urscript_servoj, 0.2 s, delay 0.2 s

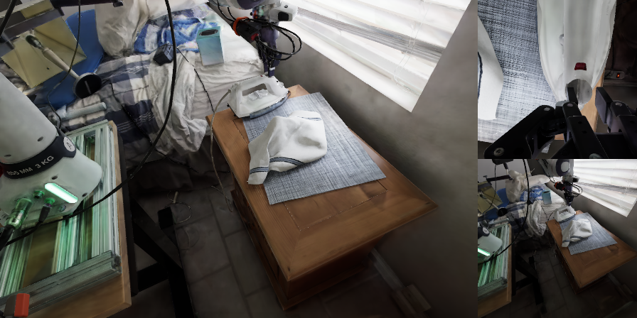R joints 20 45 -2 -93 0 139 18, 651 213 100, 0 -1 -100, -2 100 -1, 26. Camera 297 -491 531, 17 64 -75, 92 -38 -12
servoj([0.3529, 0.7921, -0.0414, -1.6263, 0.0025, 2.4260, 0.3210])
rq_move(179)

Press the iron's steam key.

servoj([0.2981, 0.7049, 0.0071, -1.7185, 0.0528, 2.4419, 0.2693])
rq_move(154)
